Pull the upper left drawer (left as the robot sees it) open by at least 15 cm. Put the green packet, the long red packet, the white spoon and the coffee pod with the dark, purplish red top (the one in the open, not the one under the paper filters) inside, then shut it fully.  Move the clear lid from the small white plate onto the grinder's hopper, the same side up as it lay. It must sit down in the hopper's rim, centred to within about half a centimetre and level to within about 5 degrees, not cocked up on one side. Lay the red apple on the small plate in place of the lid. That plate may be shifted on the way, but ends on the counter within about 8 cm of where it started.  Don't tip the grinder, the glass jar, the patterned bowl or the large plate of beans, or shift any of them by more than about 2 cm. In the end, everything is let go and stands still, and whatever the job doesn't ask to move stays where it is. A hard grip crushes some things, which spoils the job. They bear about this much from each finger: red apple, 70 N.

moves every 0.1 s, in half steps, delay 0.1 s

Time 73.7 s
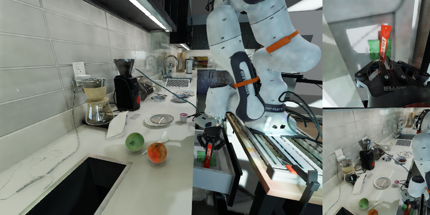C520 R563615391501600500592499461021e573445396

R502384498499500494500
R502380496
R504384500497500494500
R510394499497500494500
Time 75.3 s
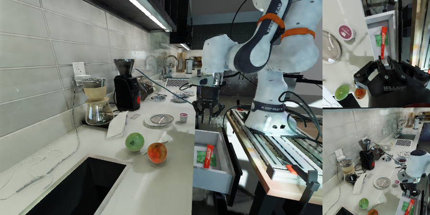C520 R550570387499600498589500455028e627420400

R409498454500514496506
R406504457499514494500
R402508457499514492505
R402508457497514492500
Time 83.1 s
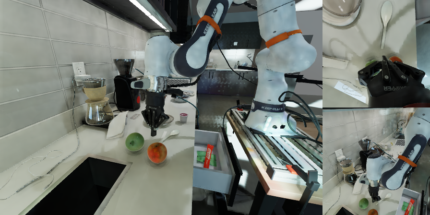C520 R495573365495599485576494435000e584435404

R520484500
R514484503
R510488503
R504494502
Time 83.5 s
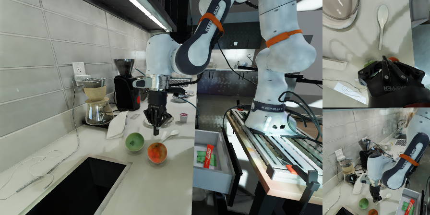C520 R497571365496599485575493434000e585434404

hold
hold
R496504498
R496504498
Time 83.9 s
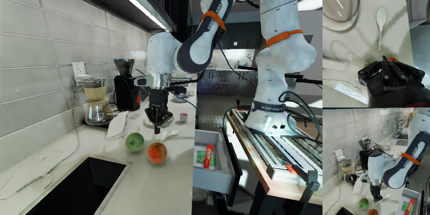C520 R498571366496599485574493434000e587433404

R496504498
R496504498
R496504498
R496504498
R496504498
R496504498
R496504498
R496504498
R494502499
R494500499
R494500499
R496500498
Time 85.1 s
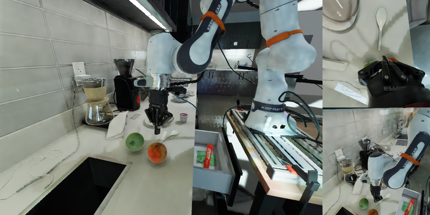C520 R498571365496599485574493434000e586433404

hold
hold
hold
R512508517504500500514
R523514532508500497508
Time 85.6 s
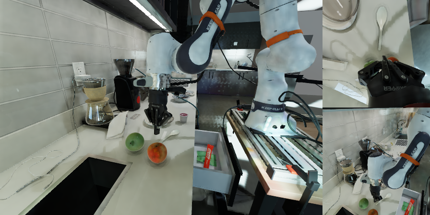C520 R498571365496599485574493434003e586433404

R535520549512500497515
R544524558516502497505
R548524562518502496515
R550522562518502498509
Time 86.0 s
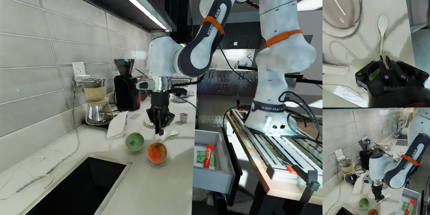C520 R501575372499600490574494433019e586433404

R547518556518500498516
R547516552518500498508
R540530540514500501508
R533546533510500501500
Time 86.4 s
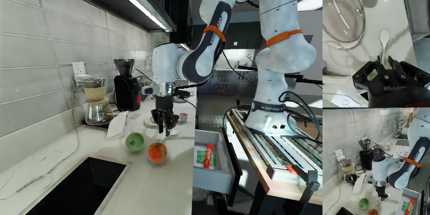C520 R506580379501600498574498433035e585434405

R528544521506500501500
R521538514
R515526507
R511516505
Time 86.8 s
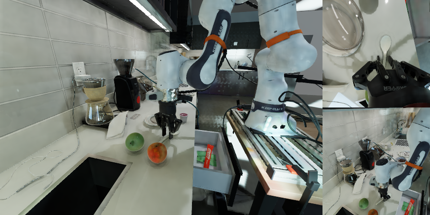C520 R509586382501600499574498433036e583435405

R508508503
R508508503
R511508505
R511508505
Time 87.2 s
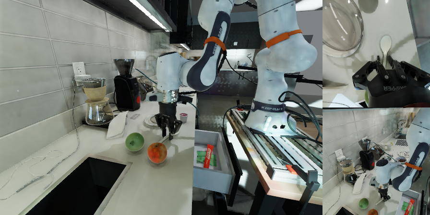C520 R509586382501600499574499432036e583435405

R511508505
R511508505
R511508505502500502464
R511508505502500502464
R510508503502500502466
R513510505502500500477
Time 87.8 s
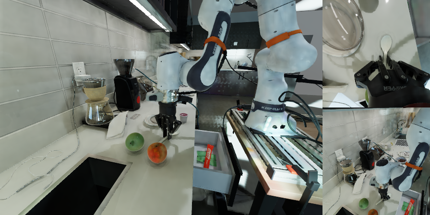C520 R509586381500600499574499433013e583435405

R515506507502500500488
R515506507502500500490
R515506507502500500490
R515506507502500500490
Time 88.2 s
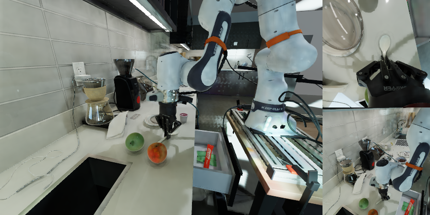C520 R509586381500600500574500432010e584434405

R515506507
R515506507
R515506507
R515506507
R515494507
R515484507
R515458507
R517432508
R517408508
R521392508
R523412510
R525438510
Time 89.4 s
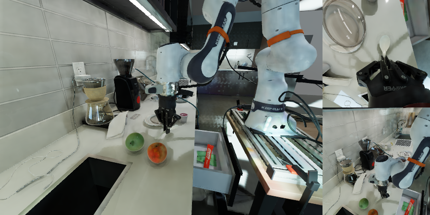C520 R508575381499600500573501431010e589431404

R527466510
R527482510
R523488508
R521486506
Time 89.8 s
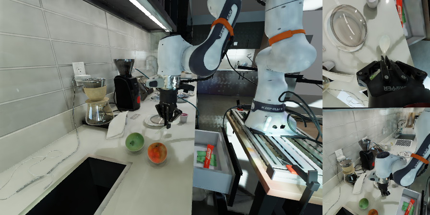C520 R510573381500600500573500432010e594429404

R515484507
R511486505
R506490501
R502496500
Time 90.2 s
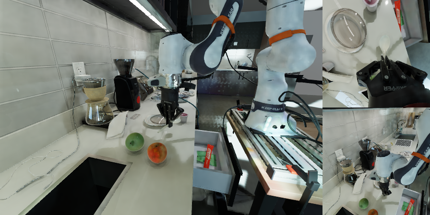C520 R511571382500600500574500432010e595428404

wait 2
R498504500
R498504500
R498504500
R498504498
R498504498
R498504498
R498504498
R498504498
R498504498
R496502498
R496502498
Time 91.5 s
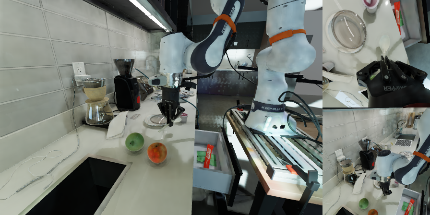C520 R512571382501600501574500432010e596428404

R496500498
R496500498
R494500499
R523498506498502502491
R552496515498504500491
R580494523496504500491
R597488531496504502491
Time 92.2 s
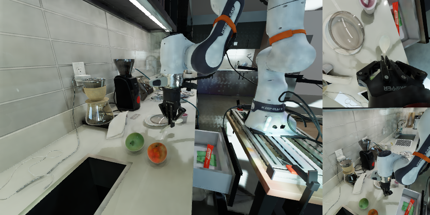C520 R516573383503600498572497431010e598427404

R608482536498504504491
R610478538499504506491
R612476538501504506491
R612476540501504506491
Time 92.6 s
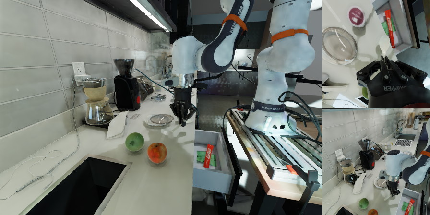C520 R529572386504600495570494429010e607424403

R610478540501504506491
R608480540503504506491
R606482538504504504491
R604484537504504502491
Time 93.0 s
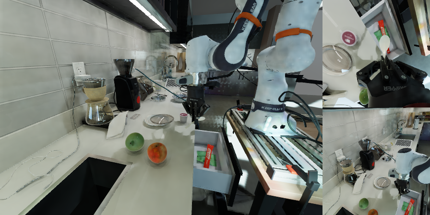C520 R544572390505600494568492427010e619421401

R597492533504504500491
R591500530504504498491
R579516525503502492491
R568528520503500488491
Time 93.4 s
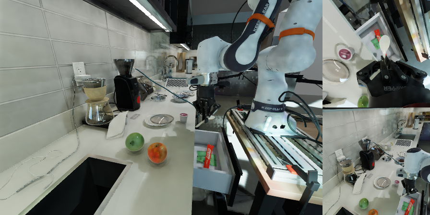C520 R556573395507600495566492425010e626420400

R549548513503500490491
R535564511501500494491
R521584508502500502491
R513598505501498506491
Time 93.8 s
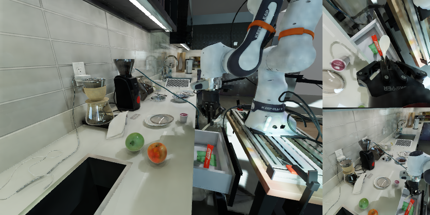C520 R562580396510599496565490425010e620421401

R508608503503498508491
R506612501505498510491
R506614499507500509491
R506614495507502509491
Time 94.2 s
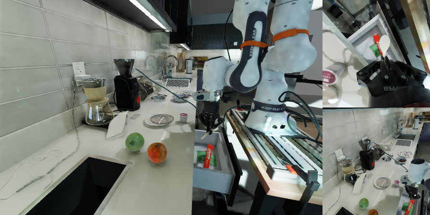C520 R562594398504600498566496425010e600427402

R503584492505502506491
R499578492
R493570495502502504491
R492564497
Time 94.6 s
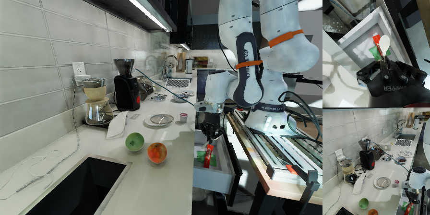C520 R564606397502600500566499425010e581437401

R495558494
R497552492
R497542494
R495534494
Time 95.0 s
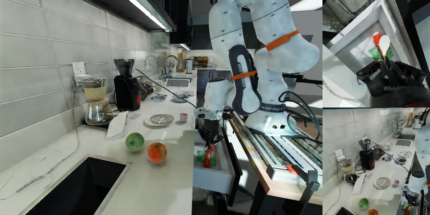C520 R563613397502600501566499425010e572445400

R495528494
R495524494
R497522494
R498520496
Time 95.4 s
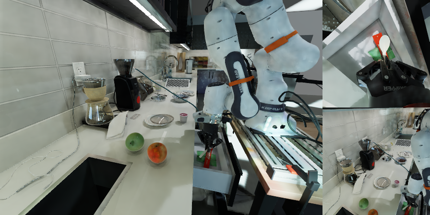C520 R563617397502600501566499425010e568450400

R498516496
R498510496
R497504494
R497500494498500504514
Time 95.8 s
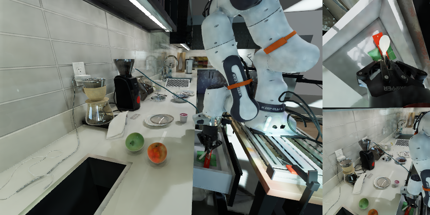C520 R563619397502600501566499425010e566452400

R497498494498500504511
R502498496500500502511
R504498500
R504496500
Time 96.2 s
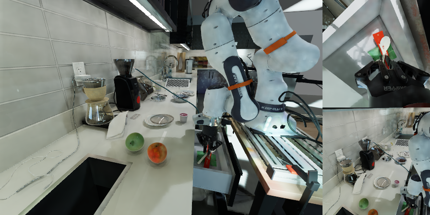C520 R562620397500600500566500425021e565453400

R504496500
R504496502
R502496502
hold
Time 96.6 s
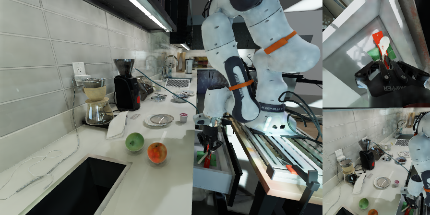C520 R563619396500600501566500425021e566453399

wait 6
R502486500
R504474500
R506442499
R506416497500500496500
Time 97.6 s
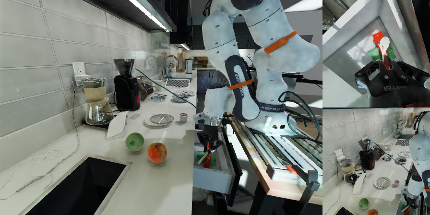C520 R563617397500600501566501425021e569449399

R508384497497500490500
R506360495497500488500
R506360497497500488500
R506370501497502490500
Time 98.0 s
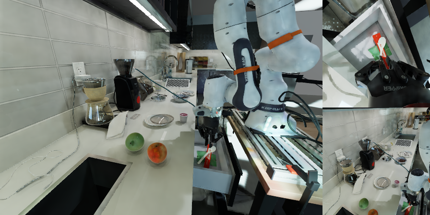C520 R563603396505600499566496425021e585435401

R510384503497502490500
R511398505497500490500
R505388510499500490500
R499372510499498492500
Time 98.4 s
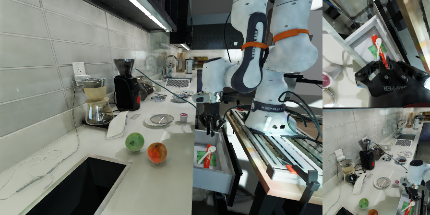C520 R564588396511599498565492424021e610423402

R485374515498502500509
R472382521499506508509
R457412532497514514526
R450440543497520514518
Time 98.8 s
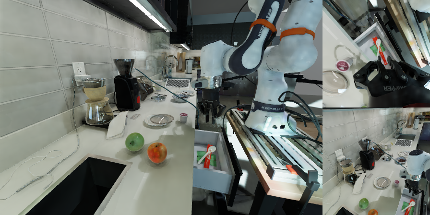C520 R560572399509600499562494422032e630420401

R443470552495526514534
R437488556497530510524
R425496557497530508520
R415502558498532504510
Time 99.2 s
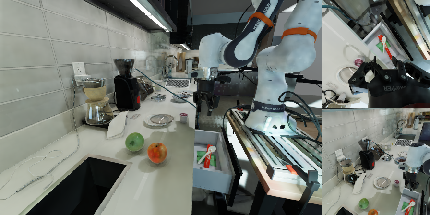C520 R553567408501600498552498414067e635420401

R431506539498522502500
R433512536500520498500
R437514534502518498500
R437512534502518498500
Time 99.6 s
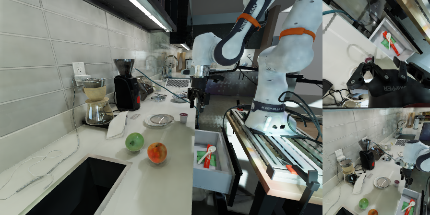C520 R546566414499600498541499409071e629420403

R448512525500512498500
R452512521500512498500
R456512520500510498500
R458512520500510498500
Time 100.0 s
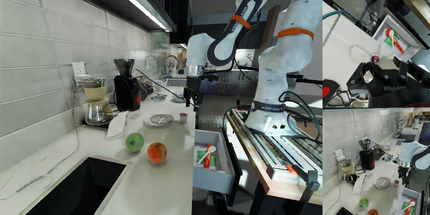C520 R541566418499600500535500406071e624420404

R461512518500508498500
R463512515500508498500
R465512515500506498500
R465510515500506498500
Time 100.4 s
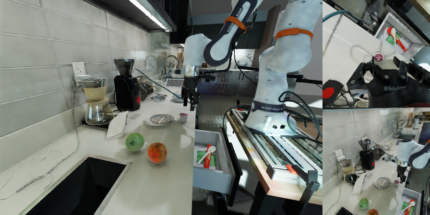C520 R538567420499600500531501405071e621420405

R467510515500506498500
R473510511
R476510506
R480510504
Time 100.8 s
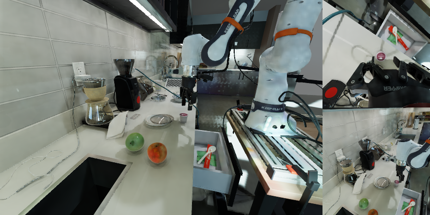C520 R536567422499600501529501404071e619421406

R482510502
R484510501
R484510501
R486510501
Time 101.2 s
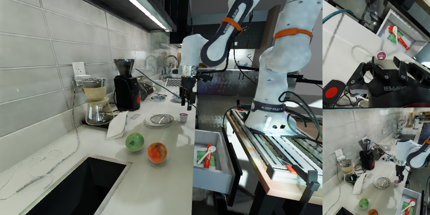C520 R535567422499600501529501404071e618421406

R490508501
R494506499
hold
hold
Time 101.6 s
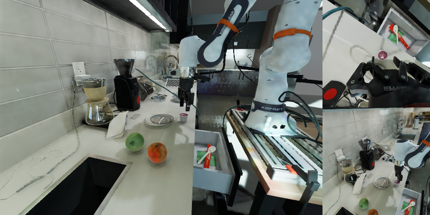C520 R533568422500600500529500404070e615421407

R504496498
R504496500
R504496500
R504496500
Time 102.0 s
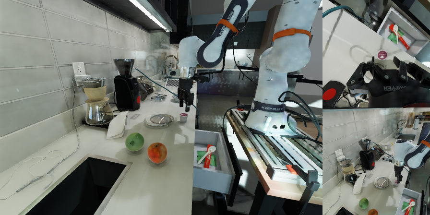C520 R533568422500600500529500404070e615421407

R504496500
R504496500
R504496500
R504496500
R504496500
R504496500
R506498499
R506498499
hold
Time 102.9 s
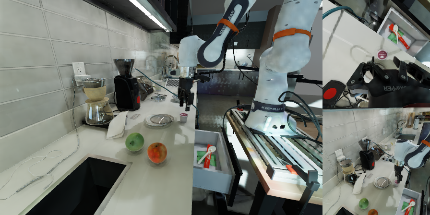C520 R533568422500600500529500404070e616421407

hold
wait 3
R496524500
R496548502
R492572503
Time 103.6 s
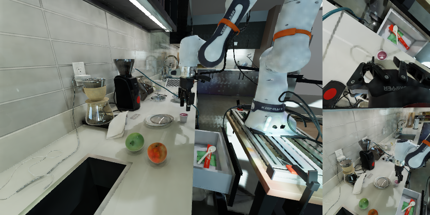C520 R535569422501600501529501404070e613422408

R488590503
R488580503
R490566503
R488546503
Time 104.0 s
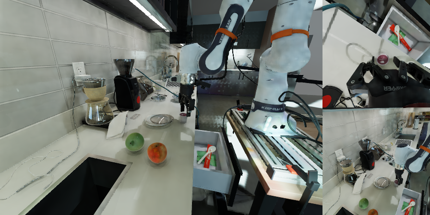C520 R536578422501600501529500404070e608423410

R484532505
R482522506
R482520506
R483518508
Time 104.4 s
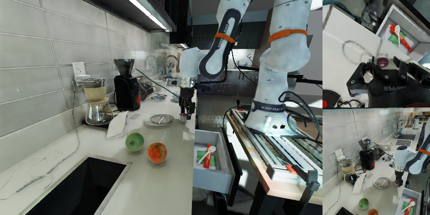C520 R536580421501600501529500404070e605424411

R483518508
R483516508
R483516508
R483516508498500502460
R483516508498500502460
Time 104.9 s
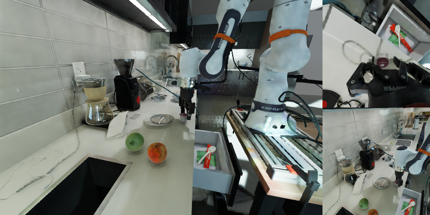C520 R535580422501600500529500404063e604425412

R486514505498500502460
R490512503498500502460
R496510500500500500460
R502510500500498500460
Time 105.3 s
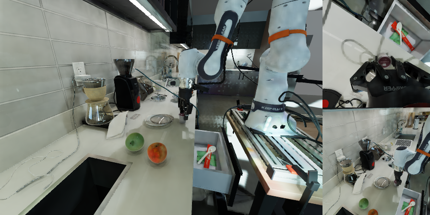C520 R533581422500600500528500404051e602425412

R504510498500498498460
R506510497
R506510497
R506510497
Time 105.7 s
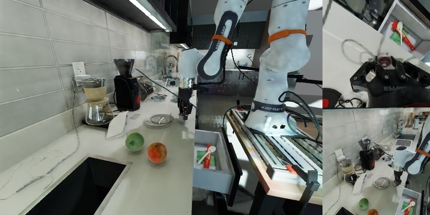C520 R533581423500600501529501404050e604425412

R506510497
R506506497
R508502497
R508476497
R510450497
R510424497
R512400495
R513412493
R517434490
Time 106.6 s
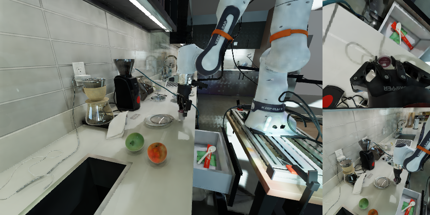C520 R531572424500600501528501404050e609423410

R521460488
R523478488
R519486490
R512490495
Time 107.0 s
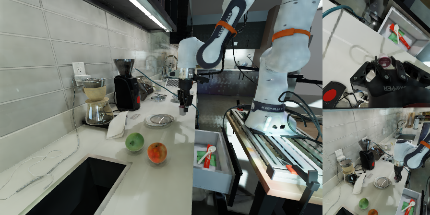C520 R534569422501600500529500404050e614422408

R504492500
R500494500
hold
hold
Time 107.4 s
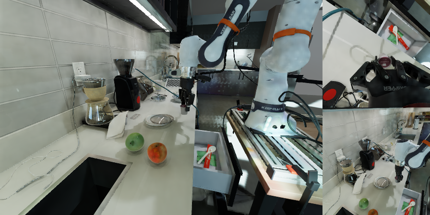C520 R535568422500600500529500404050e616421407

R496502500
R498504500
R498502500
R498502500
R498504500
R498502500
R498502500
R498502500
R498502500
R498502500
R498502500
R498502500
R498502500
R496502500
R496502500
R496502500
R496500500
hold
